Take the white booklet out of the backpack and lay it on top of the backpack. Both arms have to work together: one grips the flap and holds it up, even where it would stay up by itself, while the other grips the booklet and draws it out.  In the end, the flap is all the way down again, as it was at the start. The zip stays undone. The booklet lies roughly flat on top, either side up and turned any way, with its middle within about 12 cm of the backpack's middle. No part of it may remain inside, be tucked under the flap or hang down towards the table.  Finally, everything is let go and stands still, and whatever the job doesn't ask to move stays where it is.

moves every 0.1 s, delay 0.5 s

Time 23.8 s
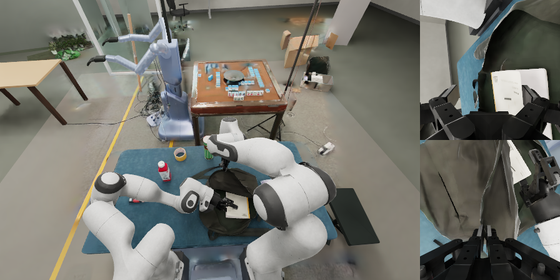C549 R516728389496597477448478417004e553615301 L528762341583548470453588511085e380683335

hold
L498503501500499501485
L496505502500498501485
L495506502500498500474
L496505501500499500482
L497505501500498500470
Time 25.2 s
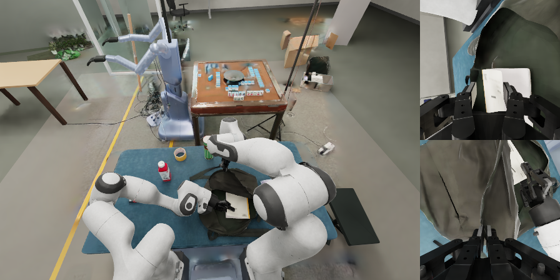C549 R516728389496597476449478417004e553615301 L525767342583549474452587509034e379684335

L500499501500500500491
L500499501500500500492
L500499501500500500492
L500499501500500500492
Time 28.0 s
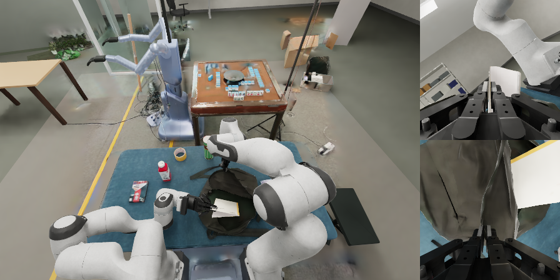C549 R516728389496597476449478417004e553615301 L501738336595490472483559421004e354694289

L496486514481498502496
L495486515481500504496
L496485516482501505496
L496485518482501505496
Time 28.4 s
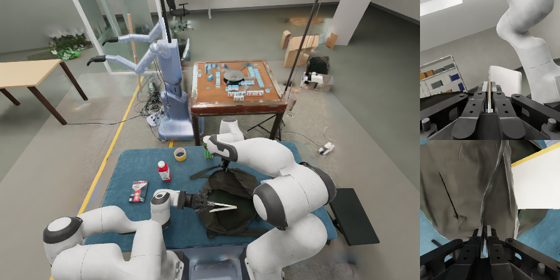C549 R516728389496597476449478417004e553615301 L498732340596483479486535407004e354689287

L495485519481501504496
L489485522482501504496
L485484526484501504496e506472502
L488489519490500502496
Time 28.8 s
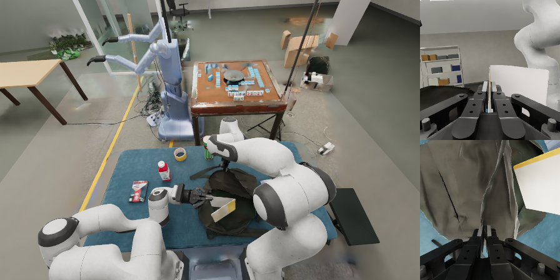C549 R516728389496597476449478417004e553615301 L496726346597482485486508401004e354685286

L488490517492500502496
L486490520489500502496
L479486528488500503496
L487491517493500501496
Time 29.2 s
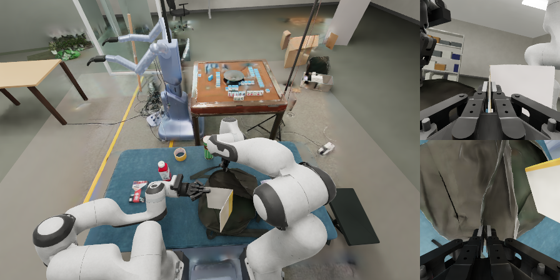C549 R516728389496597476449478417004e553615301 L492720355598485489486480403004e356677286

L489495514494500501496
L484495518492500501496
L475492528491499503496
L474492527492500503496
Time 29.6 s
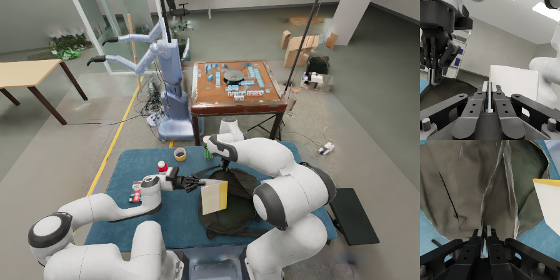C549 R516728389496597476449478417004e553615301 L485715364599487491487466407004e357670286

L477496522493499502496
L475497523493499501496
L484499515495500501496
L485499515495500501496
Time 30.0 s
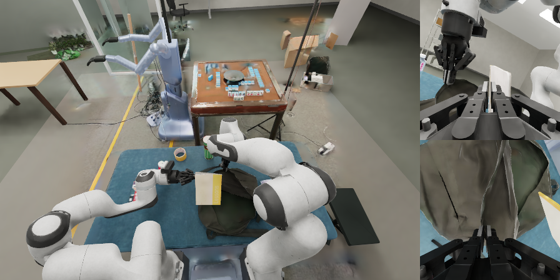C549 R516728389496597476449478417004e553615301 L478713372599488493489455411004e359666286

L483499518494500502496
L475498524494499502496
L484498514496500501496
L491501510497500501496
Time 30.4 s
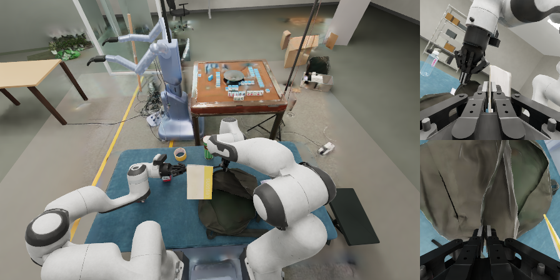C549 R516728389496597476449478417004e553615301 L467710381600491496492447416004e361662286

L492501509496500501496
L487499513496499501496
L489499509
L494501507498500500496
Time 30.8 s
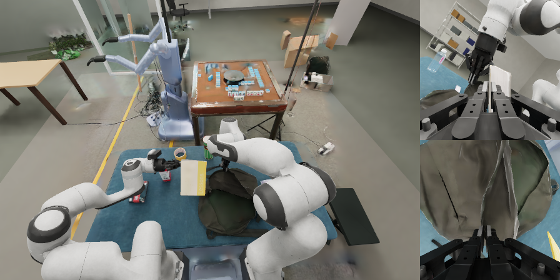C549 R516728389496597476449478417004e553615301 L459709388600493497494440420004e362660288

L495502506
L495500506498500501496
L495501505e503496504
L495501504
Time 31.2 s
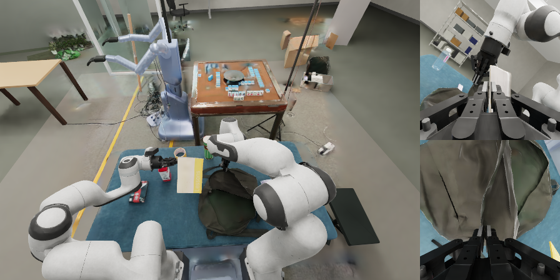C549 R516728389496597476449478417004e553615301 L454709392600495498495437423004e362659289

L495500505498500500496
L497500504
hold
hold
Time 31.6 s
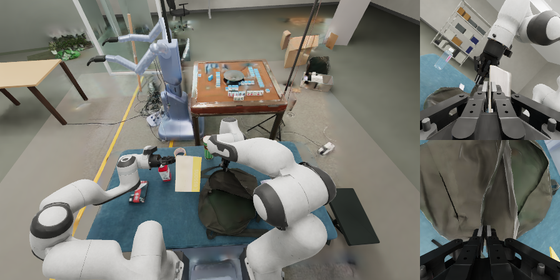C549 R516728389496597476449478417004e553615301 L452709394600496499496435424004e363659290

hold
hold
hold
hold
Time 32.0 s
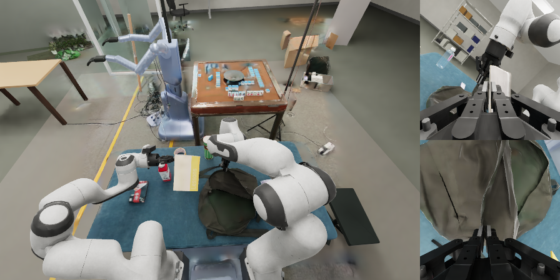C549 R516728389496597476449478417004e553615301 L450708396600496499497434425004e363658291

hold
hold
R499504490508500498496
R498507479515500495496
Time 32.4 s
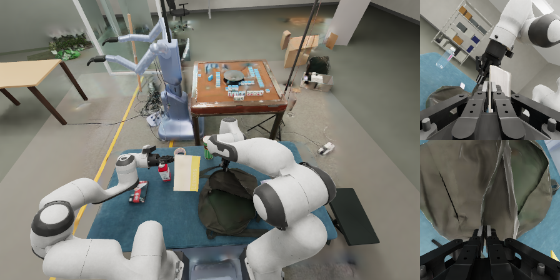C549 R516728389496597476449478417004e553614301 L450709396600496499497434425004e363658291

R495510469519500493496
R494511469518500493496
R495514475518500493516
R494515474518500493516
R493514474517500493515
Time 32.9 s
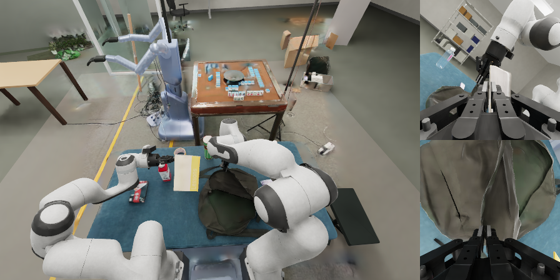C549 R516729388498599483448484416004e554614298 L450709396600496499497434425004e363658291

R493513477517500494506
R491512475510502495515
R489511470503505495515
R492509477498504497512
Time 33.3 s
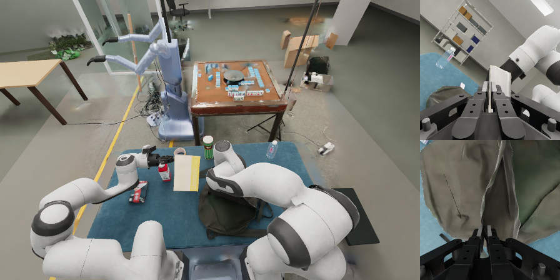C549 R513734376506599510449512415010e557612280 L450709396600496499497434425004e363658291

R493514477496504498523
R491519472495504500520
R491519472495503499517
R491525472496503500533
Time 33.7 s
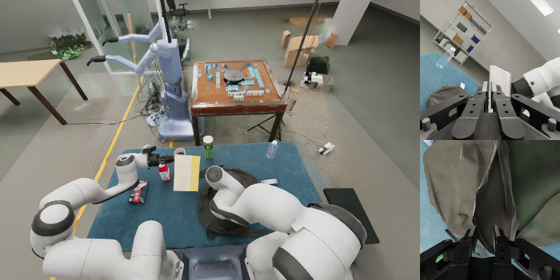C549 R509738366513595530449532420028e556613269 L450709396600496499497434425004e363658291

R491522480498503501525
R490515485499501501523
R493518486501501499514
R494523488503501498505
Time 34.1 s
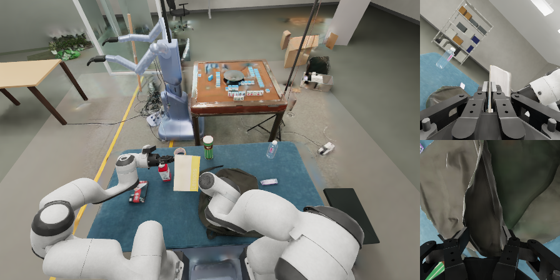C549 R505741356517595526446531422051e556613267 L450709396600496499497434425004e363658291

R492529485505501496505
R492526487506501495505
R493519490507501494500
R491518488507501494500
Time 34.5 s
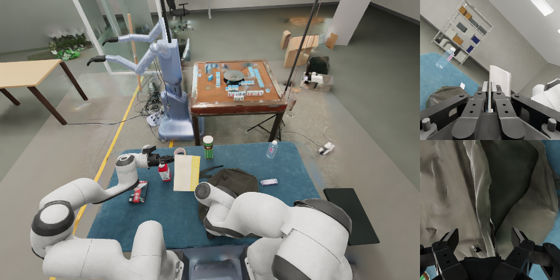C549 R502749348517596523444529422077e553613271 L450709396600496499497434425004e363658291

R490514485505501496500e459516461
R489514480504501496500e466515463
R489504480499501500500e490507476
R491490488494500504500
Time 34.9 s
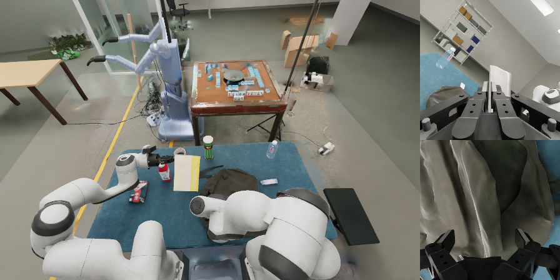C549 R499759342522593530445537425085e545614276 L450709396600496499497434425004e363658291

R497476497488500509500
R503473499485500510500
R502481499490500507500e525497488
R501490497496500503500e511500489
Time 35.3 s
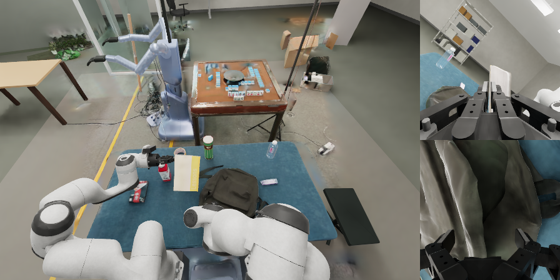C549 R496763336526590534445543428085e536617267 L450709396600496499497434425004e363658291

R501500497
R500502499
hold
hold
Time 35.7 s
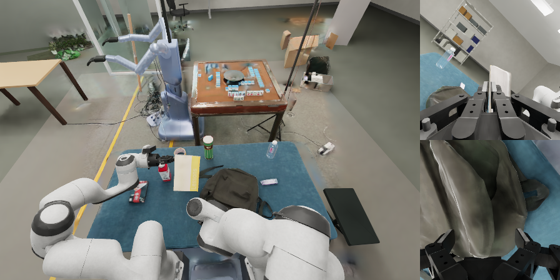C549 R494755335516596521442527423085e545615265 L450709396600496499497434425004e363658291

R503488505496496502500 L515504497496499502496
R506476510493493505500 L529508493492497503496
R508470511492493506500 L535509491491496504496
R509474507493493505500 L532507492491495505496
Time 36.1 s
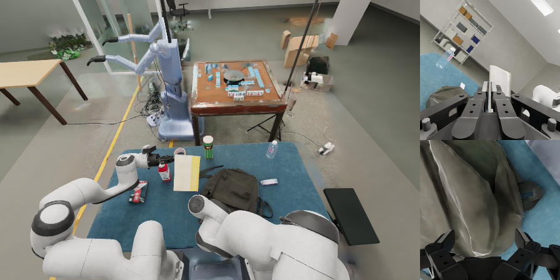C549 R494754334515597520441525423085e548615263 L450709396600496499497434425004e363657292

R510477506493494504500 L528507493491495505496
R511476508493494505500 L532508491491496505496
R518480504495495503500 L534509490491496504496
R524485499497497502500 L533509493491495505496
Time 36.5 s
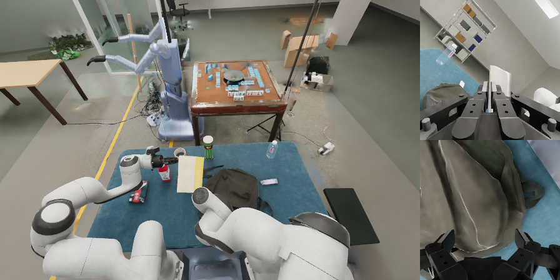C549 R495748337510598514446517418085e552615261 L457711394600498501499428431004e365655292

R526489497498498501500 L529507493491496504496
R528490497 L529509493491496504496
R532492496 L528512495491496504496
R535493496 L529514495492497505496
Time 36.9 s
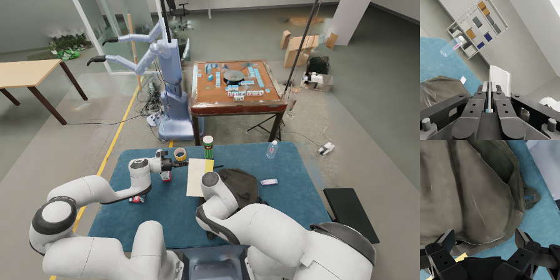C549 R500739341504600506453507412085e560616257 L471714391600504507507419441004e368650293

R534492495 L527516496492498504496
R533492496 L522518500492498504496
R534492497 L520521500492499503496
R534492496 L521522502492500503496
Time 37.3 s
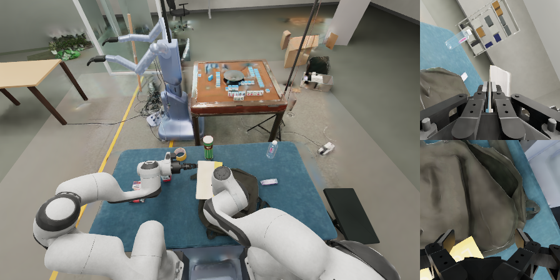C549 R511734341502600503454504411085e566620248 L483718389599511511515413454004e371647297

R534492496 L522523503492499502496
R533492496 L521523502492499503496
R535493497e355569460 L521523501492499503496
R536493496e348578476 L520523502492500503496
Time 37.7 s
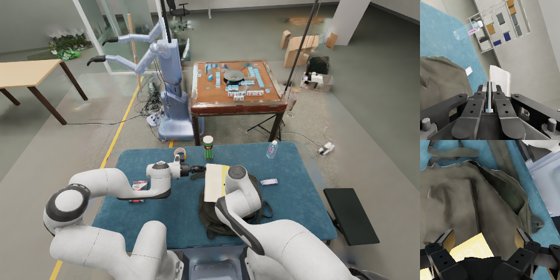C549 R525731340502600503454504411085e570627236 L494725388598517512521409465004e374648306

R537493496e374571497 L520522502492500502496
R538493496e413548516 L519523501492499502496
R534493497 L517521502493499502496
R527493497 L516520501494499502496
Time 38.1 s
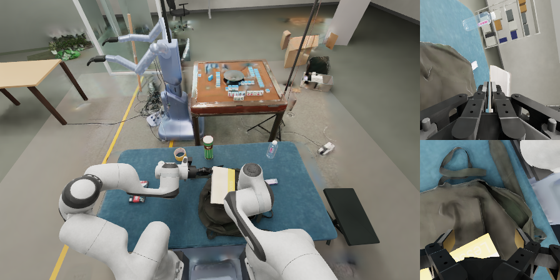C549 R539728340502600502454503411085e559637225 L503735388597522510524406477004e378651317

R529493496 L512518502495500502496
R531493497 L507515501496500501496
R529494498 L503511501497500500496
R520495499 L502508500498500500496
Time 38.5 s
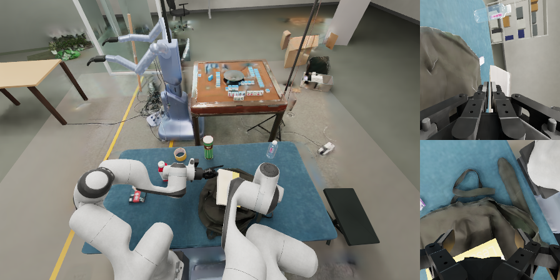C549 R555725339503600503454504411085e516659222 L511744389596526508527404488004e384656327

R508497500 L503510500497500501496
L504512500497500501496
R498500500 L504513500497500501496
Re495504503 L502508500
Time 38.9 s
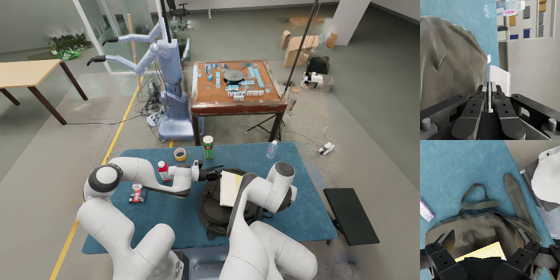C549 R567722338503600503454504411085e511656228 L515751389596529506529404495004e388659333

Re493504504 L500506500
L501505500499500500496
L502508499498500500496
L502508500
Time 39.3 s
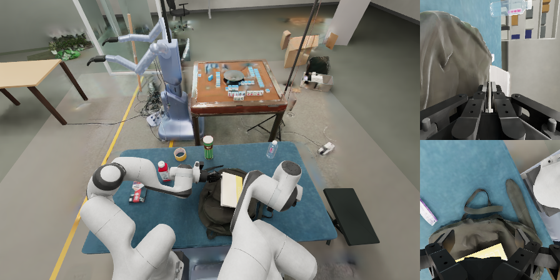C549 R571721338502600503454504411085e509654232 L516755389595530505530405499004e389661335

L502507500498501500496
L501505500
Re493503505 L501503500
Re493503505 L500500500
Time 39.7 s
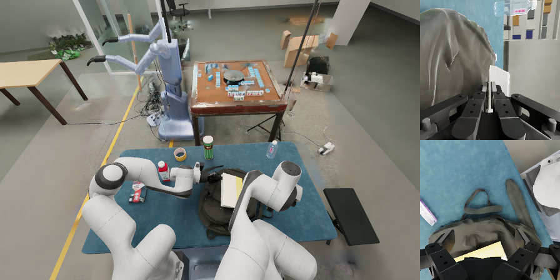C549 R571721338503600503455504411085e508655232 L516758389595530505530405501004e389663337

hold
hold
hold
hold
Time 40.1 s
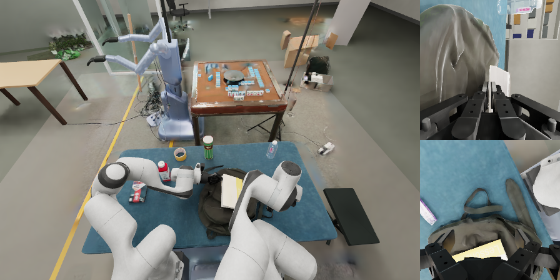C549 R570721338502600503455504411085e508655232 L517761389595530503530405503004e390665338

L500500500500500500514
L500500500500499500510
L501500500500500500508
hold
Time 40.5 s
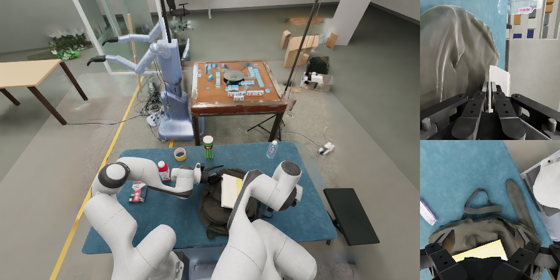C549 R571721338502600503455504411085e506656233 L517761389595530503530405503004e391665338

hold
hold
hold
hold
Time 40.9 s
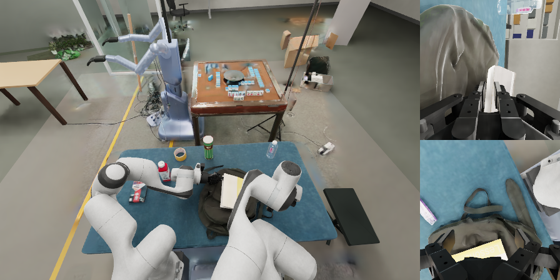C549 R570721338502600503455504411085e506656233 L517761389595530503530405503014e390665338

hold
hold
L497502500500499505500
L494505500500499510500
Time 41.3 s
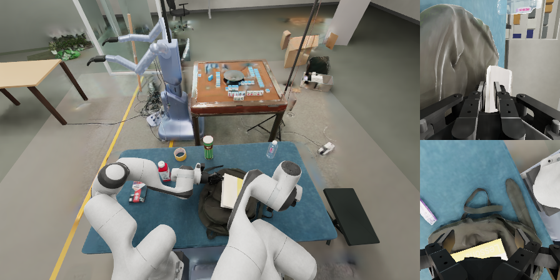C549 R570721338502600503455504411085e506656233 L517761389595530503530405503014e390665338

L491504499500500512500
L490501498499501511500
L481500500500500509500
L476498499500500508500
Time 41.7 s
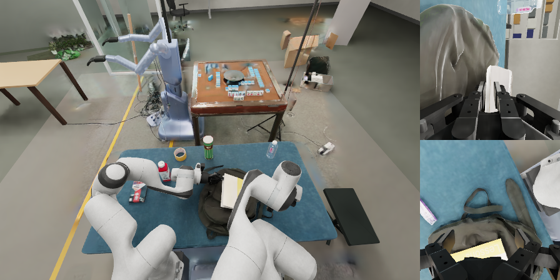C549 R570721338502600503455504411085e506656233 L517761389595531503531405503014e391664338

L472487498500500506516
L471477497500500506516
L472463498500500508528
L475457497499500510520
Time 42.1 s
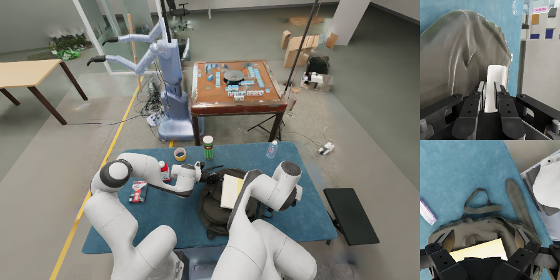C549 R570721338502600503455504411085e506656233 L513762389589545503545411503014e396654336

L481451497499501510527
L485450497499500510519
L491471498499500505511
L496493498
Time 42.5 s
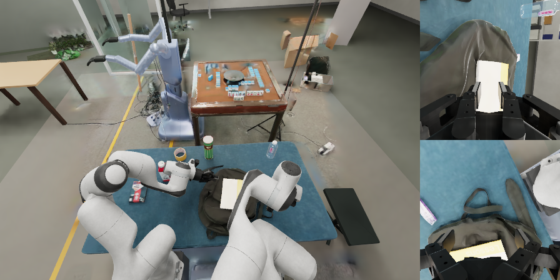C549 R570721338502600503455504411085e506656233 L501756389584554504554416503029e401640326

L500503499
L498502501
hold
hold
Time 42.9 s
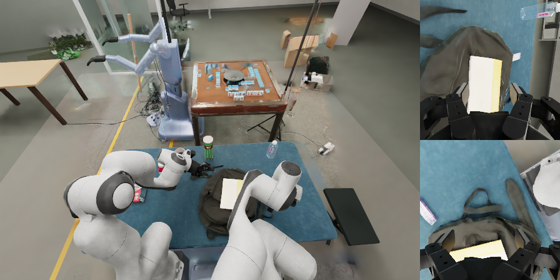C549 R570721338502600503455504411085e506656233 L494737389576565503565424504059e416620306

hold
hold
hold
hold
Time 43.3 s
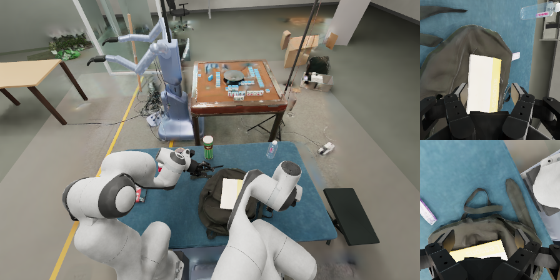C549 R570721338502600503455504411085e506656233 L494736388576564502564424504060e418619304

hold
hold
hold
hold
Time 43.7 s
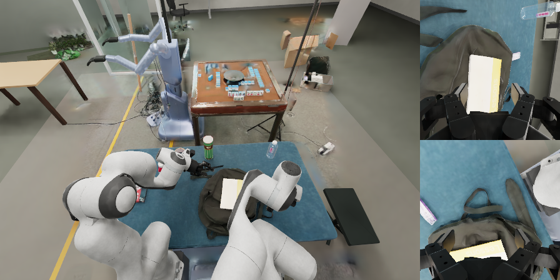C549 R570721338502600503455504411085e506656233 L494736388576565502565424504060e418619304

hold
hold
hold
hold
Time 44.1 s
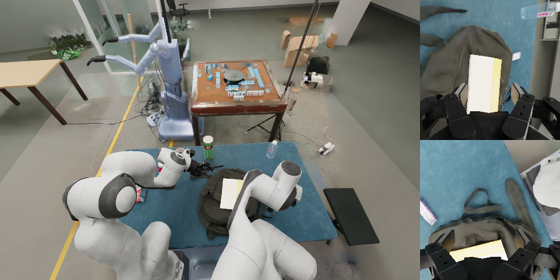C549 R570721338502600503455504411085e506656233 L494736388576565502565424504060e418619304

hold
hold
hold
hold
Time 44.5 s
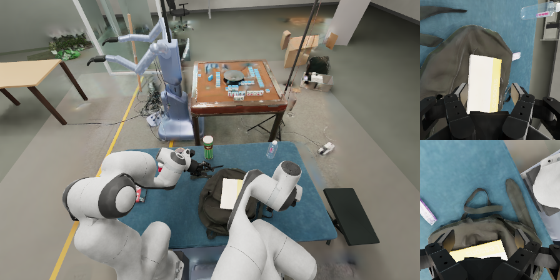C549 R570721338502600503455504411085e506656233 L494736388576565502565424504060e418619304

done
